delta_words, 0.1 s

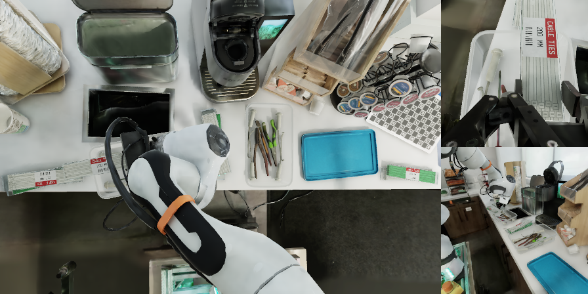R -135 782 9, -63 77 -11, -20 -2 98, 48. Camera 891, 16 98 6, 99 -16 0

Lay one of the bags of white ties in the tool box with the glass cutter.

R right 44 up 4 away 11 tipaway 2 ccw 1 tipleft 1 close 40
